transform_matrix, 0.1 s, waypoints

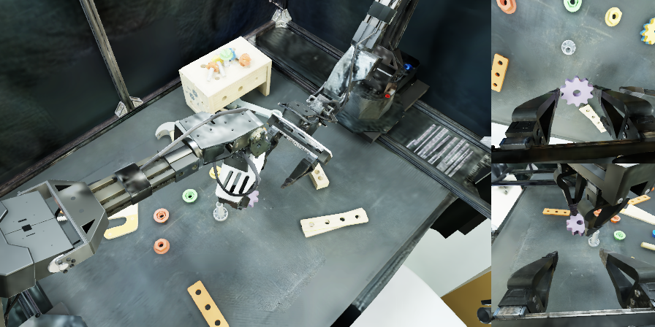R -22 -82 119, -5 91 -41, 100 5 -1, 63. L -16 -8 122, 7 2 -100, 42 -91 1, 51. Camera -273 230 765, 40 -38 -84, -69 -73 0
right matrix: -0.015 0.998 -0.053 -0.022 0.409 0.055 0.911 -0.082 0.912 -0.008 -0.410 0.119; gripper: 0.063
left matrix: 0.903 0.423 0.067 -0.016 0.423 -0.906 0.019 -0.008 0.068 0.011 -0.998 0.122; gripper: 0.051

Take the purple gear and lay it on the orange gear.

right matrix: -0.010 0.999 -0.048 -0.019 0.403 0.047 0.914 -0.075 0.915 -0.011 -0.403 0.122
left matrix: 0.899 0.432 0.068 -0.013 0.432 -0.902 0.012 -0.011 0.066 0.019 -0.998 0.126; gripper: 0.010
